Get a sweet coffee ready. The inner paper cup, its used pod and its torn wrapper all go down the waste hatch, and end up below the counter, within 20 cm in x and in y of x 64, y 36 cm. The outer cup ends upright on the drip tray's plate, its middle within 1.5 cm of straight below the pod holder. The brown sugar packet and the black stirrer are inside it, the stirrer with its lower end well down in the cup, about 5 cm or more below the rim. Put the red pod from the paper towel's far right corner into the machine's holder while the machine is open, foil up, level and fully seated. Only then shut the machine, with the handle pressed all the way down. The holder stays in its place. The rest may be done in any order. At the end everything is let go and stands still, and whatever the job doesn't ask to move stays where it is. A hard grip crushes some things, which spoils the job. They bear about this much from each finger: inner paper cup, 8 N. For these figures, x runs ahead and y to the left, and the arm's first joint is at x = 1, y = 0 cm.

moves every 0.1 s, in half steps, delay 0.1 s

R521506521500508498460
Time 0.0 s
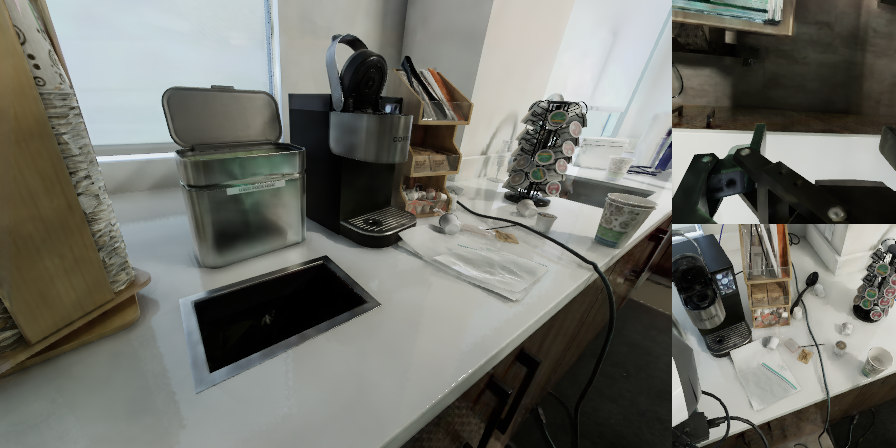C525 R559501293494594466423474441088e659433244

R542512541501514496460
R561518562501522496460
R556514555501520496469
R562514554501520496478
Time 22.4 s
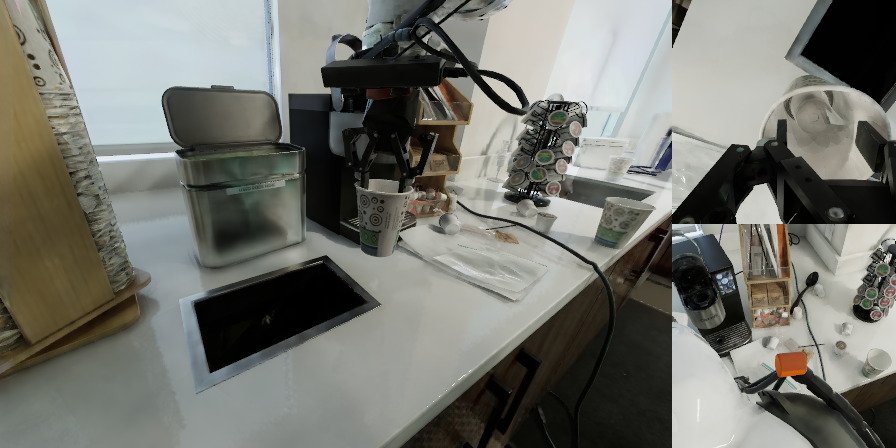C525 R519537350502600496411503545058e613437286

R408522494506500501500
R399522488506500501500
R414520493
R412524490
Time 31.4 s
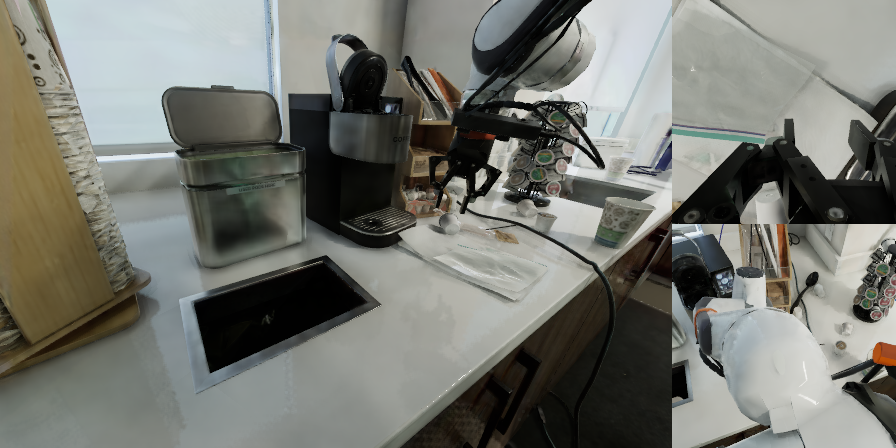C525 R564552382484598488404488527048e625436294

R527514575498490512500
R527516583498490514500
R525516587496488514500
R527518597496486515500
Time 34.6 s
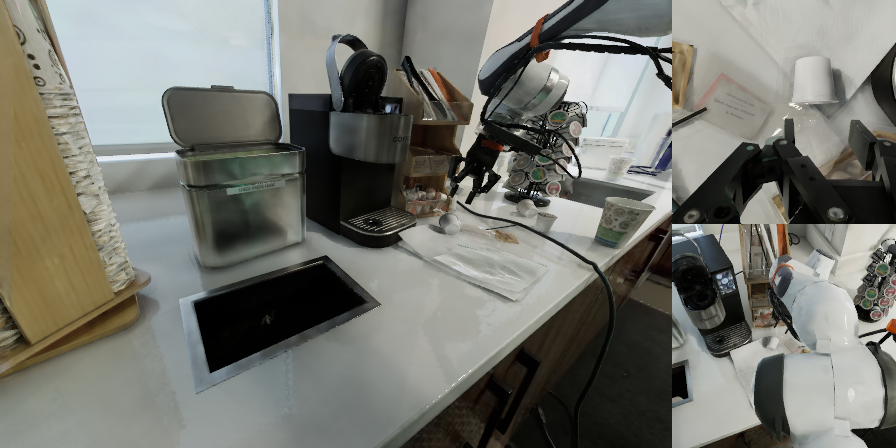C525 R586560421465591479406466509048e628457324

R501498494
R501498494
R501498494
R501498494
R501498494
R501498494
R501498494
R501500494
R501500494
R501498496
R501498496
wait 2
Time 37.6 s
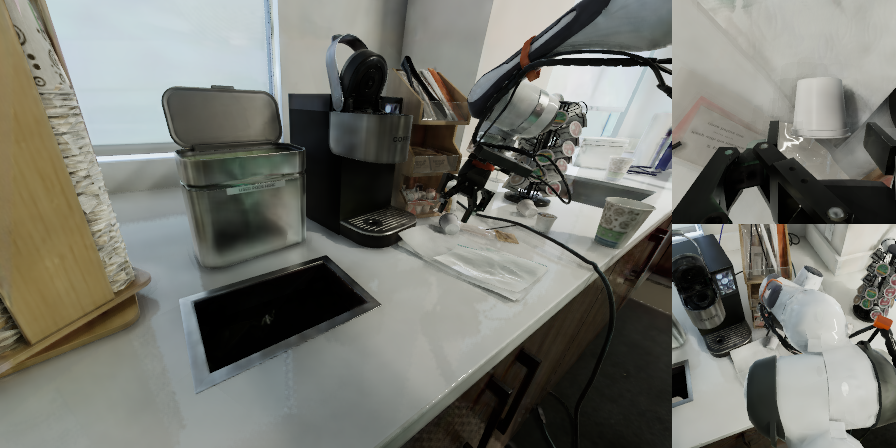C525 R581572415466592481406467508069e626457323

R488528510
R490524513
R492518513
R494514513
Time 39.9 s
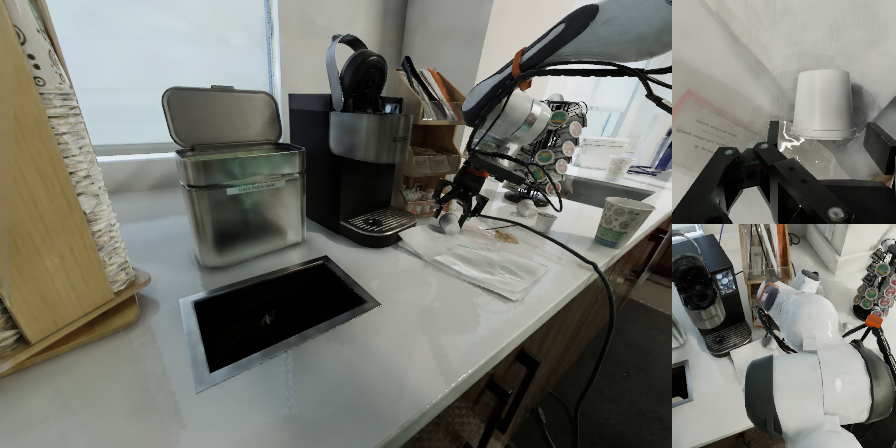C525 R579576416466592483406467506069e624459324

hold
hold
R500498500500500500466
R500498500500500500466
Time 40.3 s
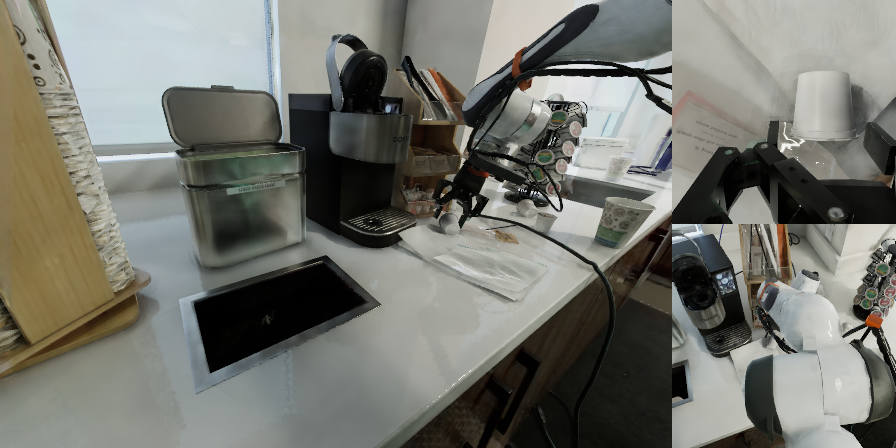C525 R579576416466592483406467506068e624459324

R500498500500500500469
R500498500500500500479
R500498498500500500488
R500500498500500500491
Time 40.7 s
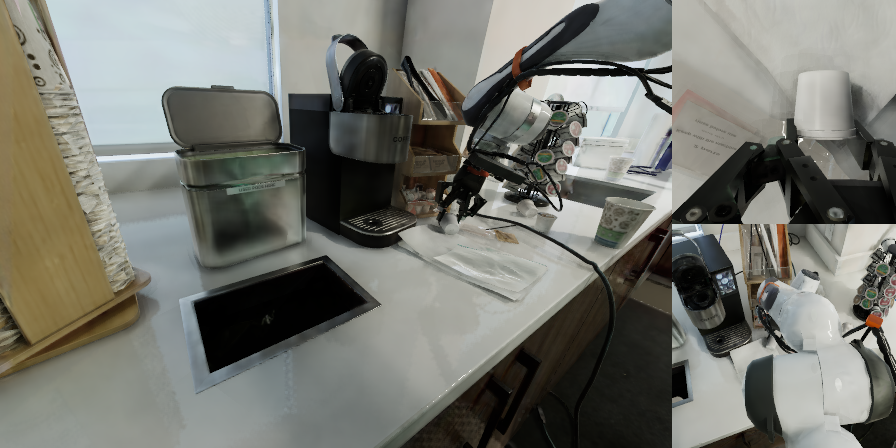C525 R579575416466592483406466506045e624458324

R500500498500500500491
R500500498500500500491
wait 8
R516464499
R532430501
R530394489512500498490
R522372477525498496490
R500374451540496492490
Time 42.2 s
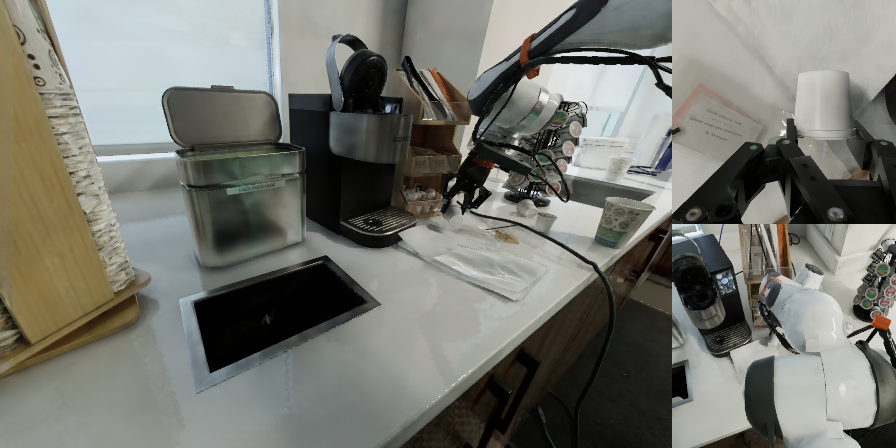C525 R581567417465593485406466506045e625455321

R484388433549494487490
R474402419555494484490
R471410412557494483490
R473412415557494485490
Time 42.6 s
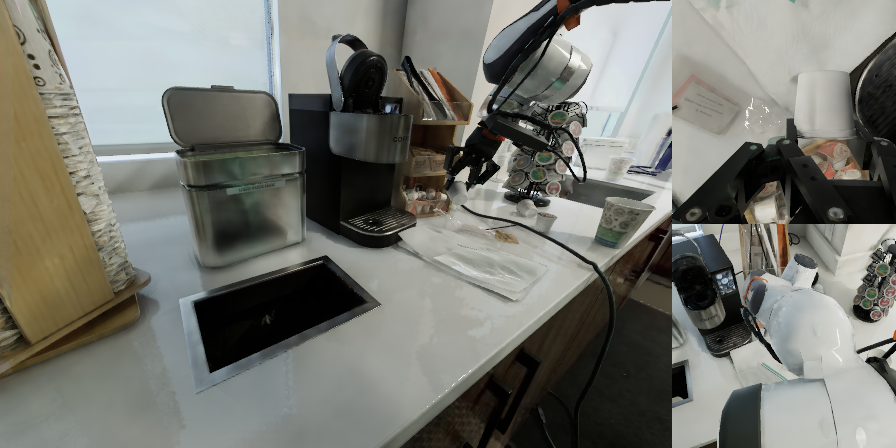C525 R577550412469595505405469496045e627441305

R472408419556494489490
R469406424556492493490
R466404430557490497490
R462402435557486499490
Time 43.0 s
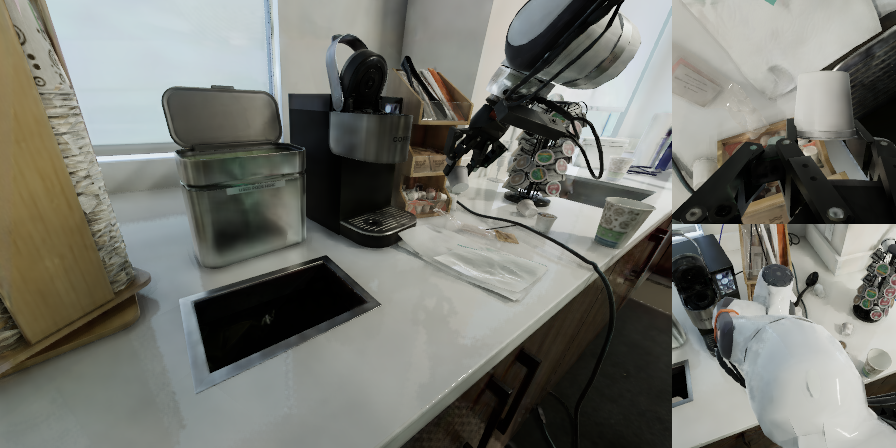C525 R570536402474591532404478484045e631432285

R457402441556484503490
R452402444554480504490
R447402449554478506490
R445404453551476508490
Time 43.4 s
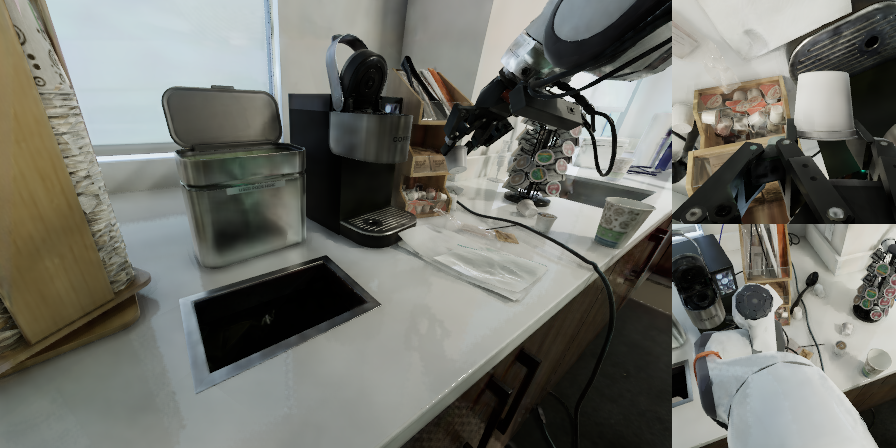C525 R562522396468580552406483470045e636429272

R442404457551474510490
R439404460551472510490
R439404462551470510490
R437406466551468508490
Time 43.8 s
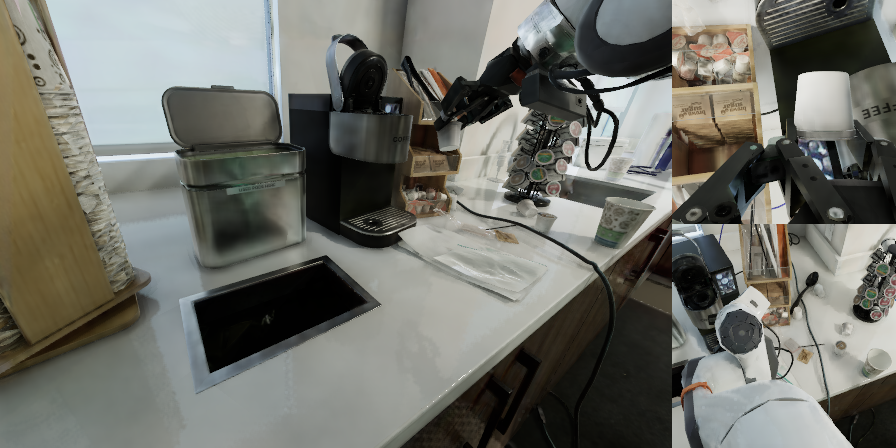C525 R553509391457563564412486455045e638429267

R434406467549468508490
R424410482549468508490
R413412497547470509490
R411436525538476506490
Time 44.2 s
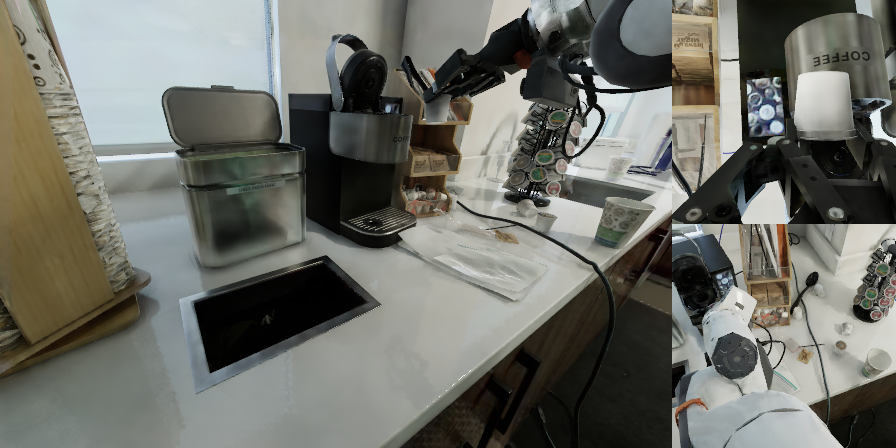C525 R545497388446548570419493442045e639429266

R412460547526482504490
R415476562520488501490
R433484554514490502490
R440488549512492502490
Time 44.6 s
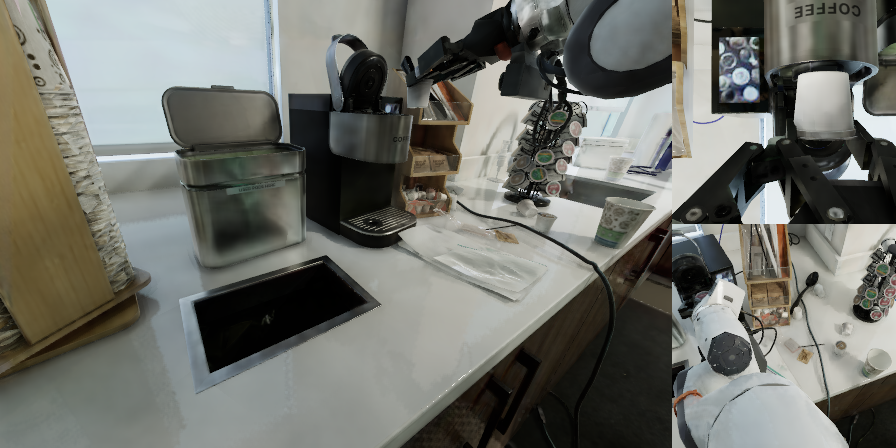C525 R536492391441540570423498436045e635429272

R447490542510494502490
R449488539508496503490
R452488533508496503490
R457488530508496503490
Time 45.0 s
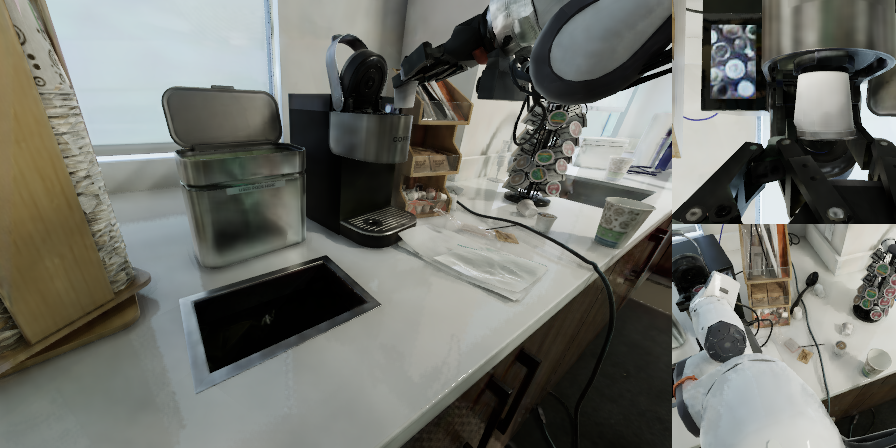C525 R531492396440539570424499435045e631430278

R461490526508496503490
R462490524506496503490
R464490523506496503490
R464488523506496503490
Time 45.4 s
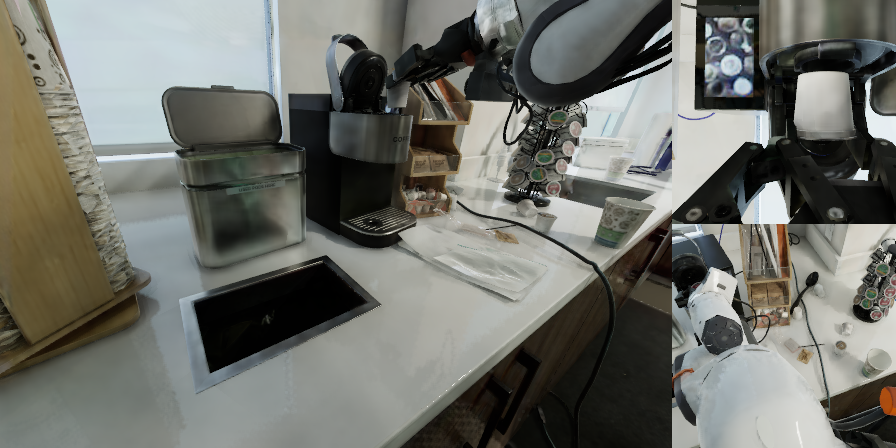C525 R529492399440539570424499435045e629431281

R467490517506496503490
R470490513506496503490
R474490508506496503490
R477490506506496503490
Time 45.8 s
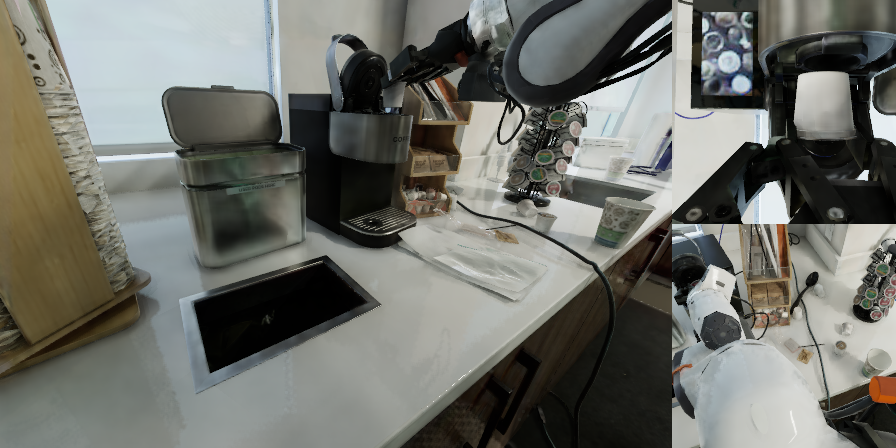C525 R527492401440538570424499435045e627432282

R477488505506496503490
R479488505506496503490
R481490503
R487494504
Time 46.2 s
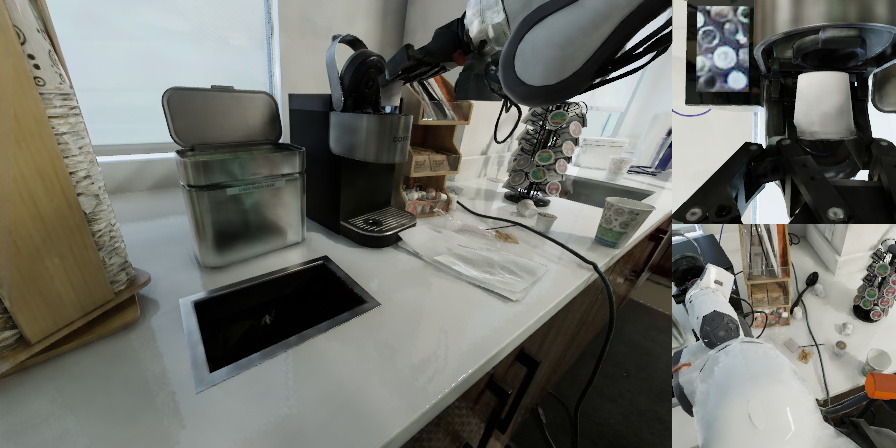C525 R525491402439537570425500434045e626432283

R493498503
hold
hold
hold
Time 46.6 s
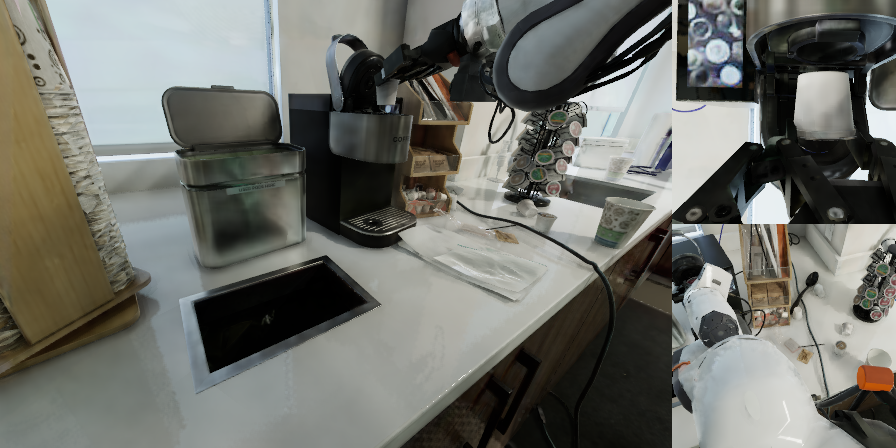C525 R524491402438536570425500434045e625433284

hold
hold
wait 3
R501514494502500502490
R502528490505500505490
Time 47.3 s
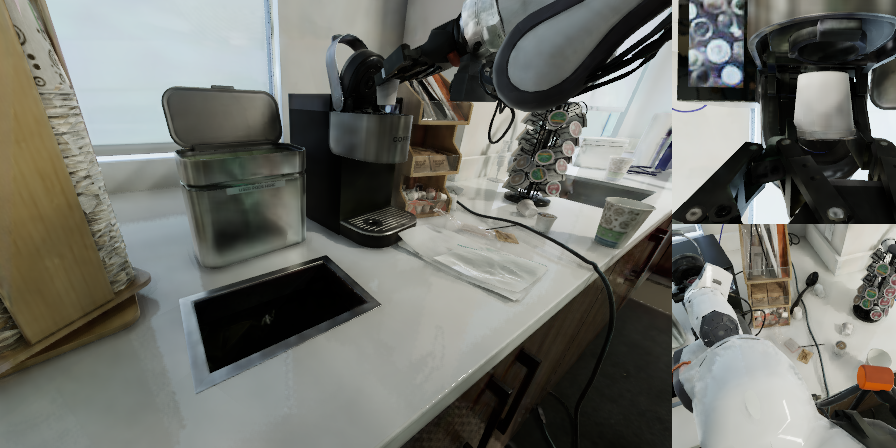C525 R524491402438535570425500434045e625433285

R502546490505500505490
R504558490
R505554495
R506544499
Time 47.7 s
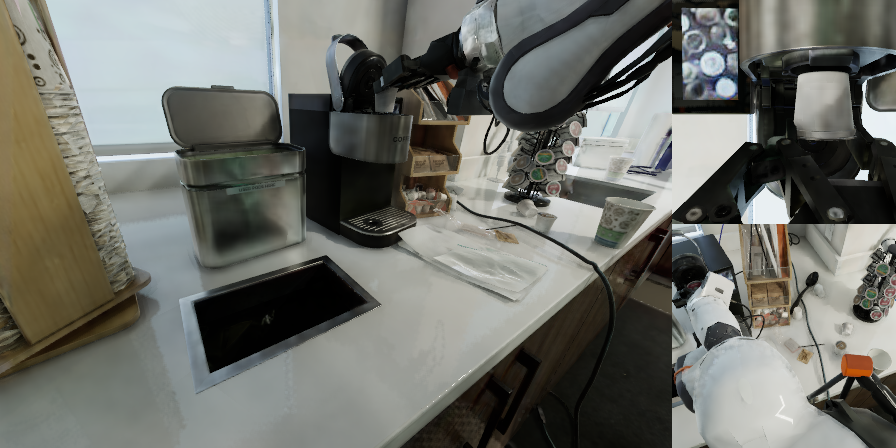C525 R524495401437532570425498433045e623434287

R506534499
R508528499
R509528497
R509524497
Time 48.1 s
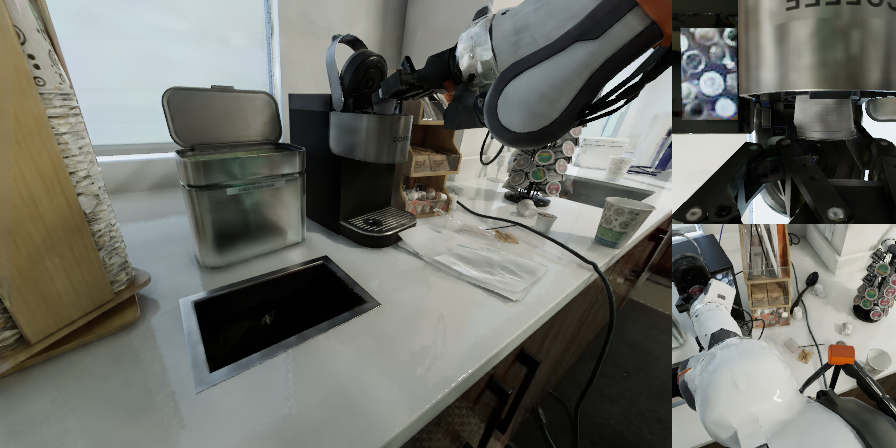C525 R524500401436532570426498433045e621435289

R509524497
R509524497
R509520497
R509516497
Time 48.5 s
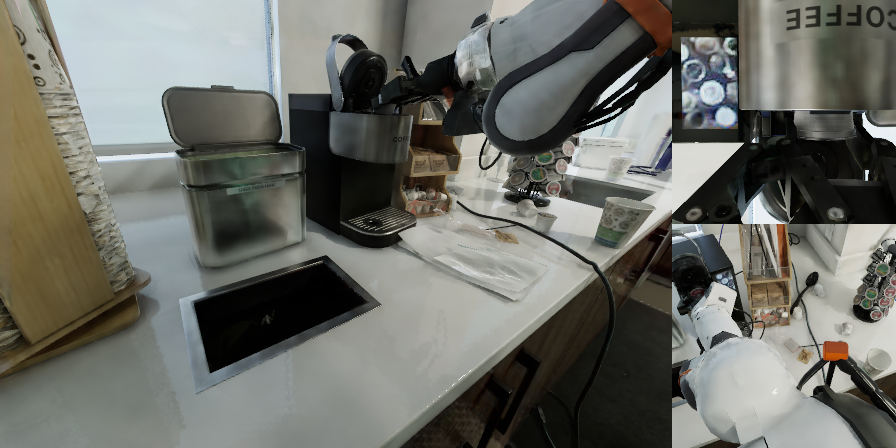C525 R524502401436532570426498433045e621436290

R509512497
R509510497
R507510497
R507510497
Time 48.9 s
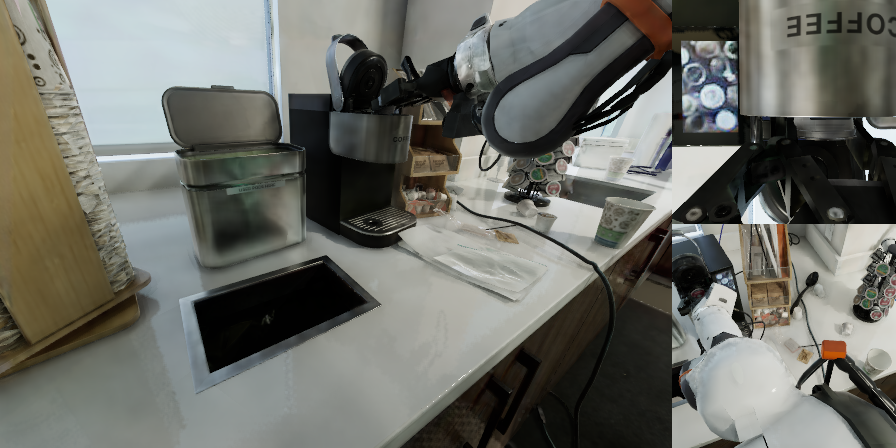C525 R524503402437532570425498433045e620436290

R505510495
R501506494
R501500496
R502496500
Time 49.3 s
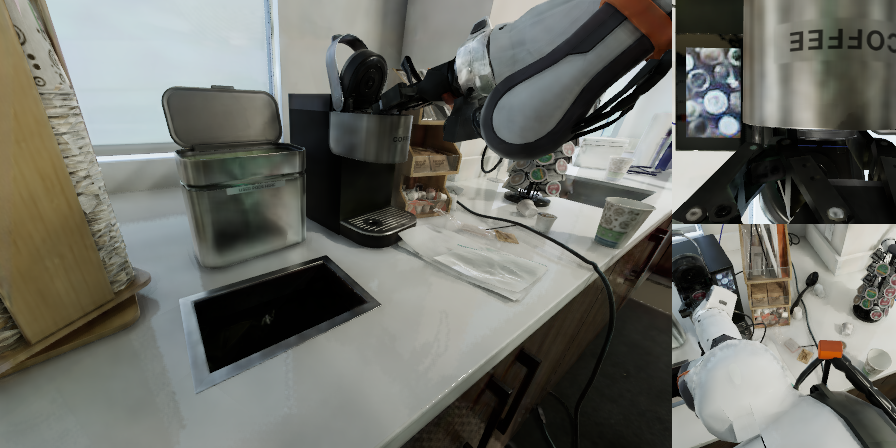C525 R524504401438533571425500434045e620436290

R504496503
R506496503
R504496503
R502496500
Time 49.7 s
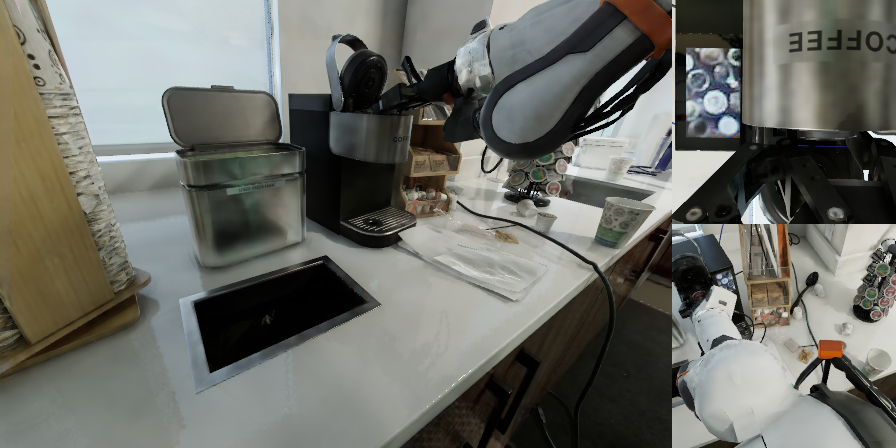C525 R524504401438533571425500434045e620436290

R500496500
R498496498
R500496498
R500496498502500500516
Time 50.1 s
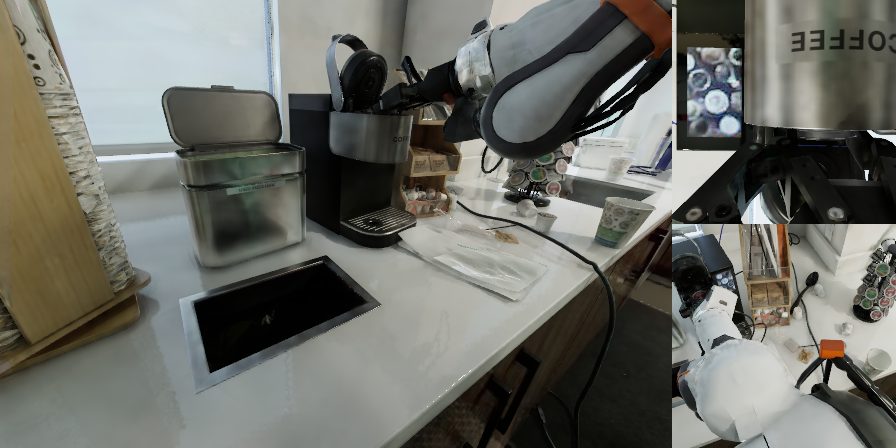C525 R525504401438533571425500434045e620436291

R500496500502500500516
R502496500500500500515
R502496498500500500514
R510466489496502497500
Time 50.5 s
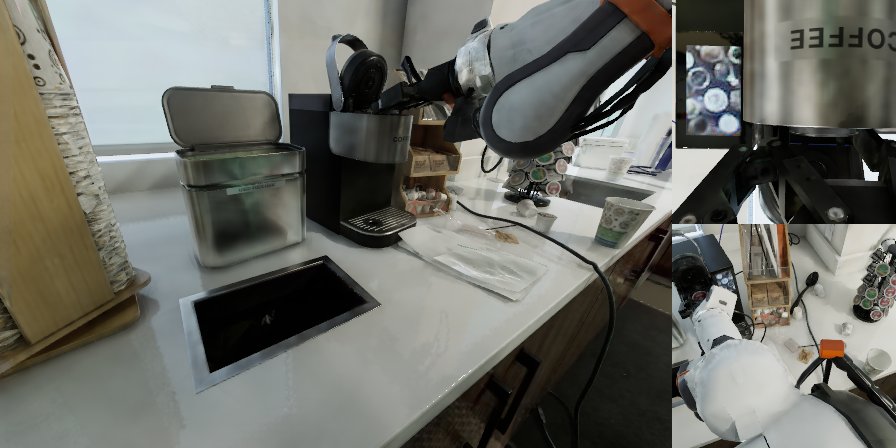C525 R524504401437532571425500434058e621436290

R517438480495502495500
R520422477480504485500
R522422473466508472500
R522424475457510467500
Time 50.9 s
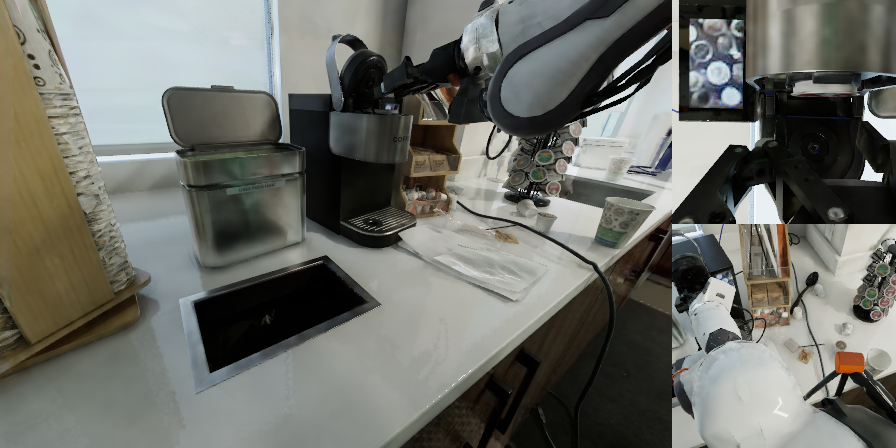C525 R526496400439535571424500435060e624433285

R518424476455510465500
R517432482453512462500
R519440493453514462500
R516464502466512472500
